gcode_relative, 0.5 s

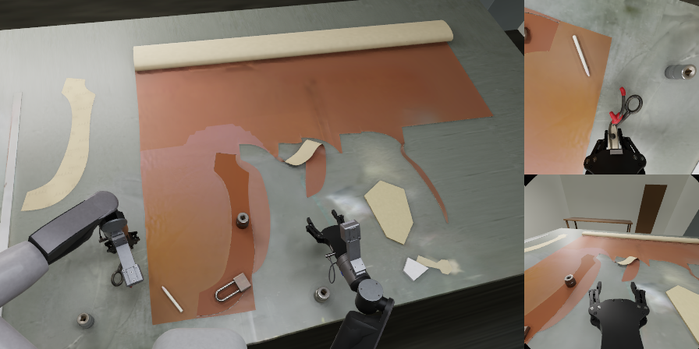R 464 -323 150, 93 26 -26, 27 -96 2, 70. L 431 234 50, 6 3 -100, -39 92 0, 23. Camera -4 -6 1191, 51 -13 -85, -7 -99 10

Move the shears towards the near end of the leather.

T2 G91 G1 X0.3 Y7.0 Z-28.2 A-0.1 B0.1 C-0.7 S0.0
